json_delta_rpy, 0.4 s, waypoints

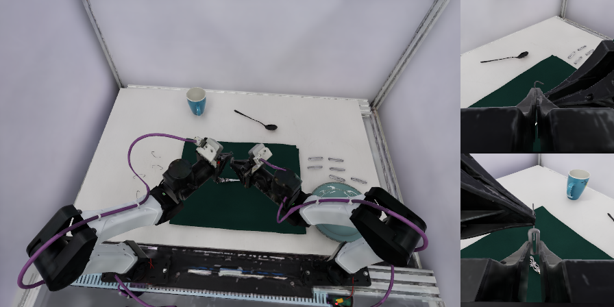R 289 10 180, 68 73 -1, 73 -68 0, 12. L 294 33 219, 74 -67 -3, -67 -74 0, 1. Camera -162 28 930, 55 0 -84, 1 -100 1

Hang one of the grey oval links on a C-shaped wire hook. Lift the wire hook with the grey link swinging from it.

{"right": {"position": {"x": -3.4, "y": -4.7, "z": -10.0}, "rotation": {"roll": -0.8, "pitch": 0.5, "yaw": -0.1}, "grip": 0.32}, "left": {"grip": 0.00}}
